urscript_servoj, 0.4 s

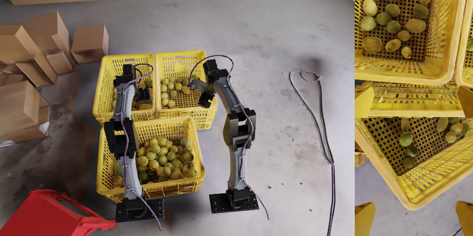R joints 7 125 119 -63 0 -58, 502 -153 352, 36 3 -93, 85 -43 31, 92. L joints 0 125 120 -64 0 -7, 506 208 352, 36 0 -93, 12 -99 5, 92. Camera -135 43 1158, 54 -3 -84, -8 -100 -1
servoj([0.1182, 2.1739, 2.0724, -1.0986, 0.0061, -1.0166]) # right
rq_move(3) # right
servoj([-0.0016, 2.1766, 2.0894, -1.1111, 0.0034, -0.1276]) # left
rq_move(1) # left

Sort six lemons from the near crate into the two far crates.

halt
